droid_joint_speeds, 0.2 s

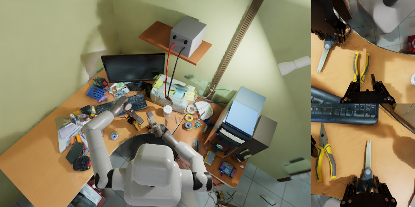R joints 33 13 -57 -81 63 49 -41, 493 28 17, 52 24 -82, 42 -91 0, 45. L joints -87 26 117 -56 -18 -19 -67, 492 172 58, -14 -15 -98, -74 68 0, 27. Camera -113 4 1356, 53 -1 -85, 2 -100 2

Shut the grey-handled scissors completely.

[0.00, 0.00, 0.00, 0.02, 0.00, 0.01, 0.00, 0.66, -0.02, 0.13, -0.03, -0.17, -0.12, 0.16, -0.01, 1.00]
